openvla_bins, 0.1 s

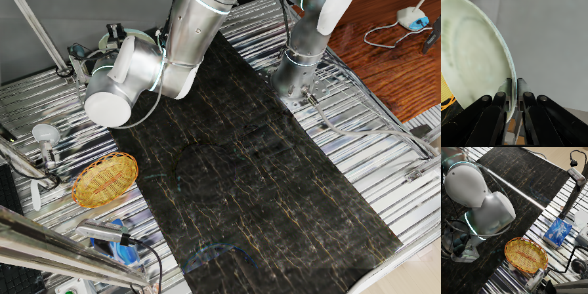R -326 -379 941, -17 -70 69, -3 -70 -71, 4. Camera 894, 3 -46 -89

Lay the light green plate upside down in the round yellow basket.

127 129 132 138 126 130 0
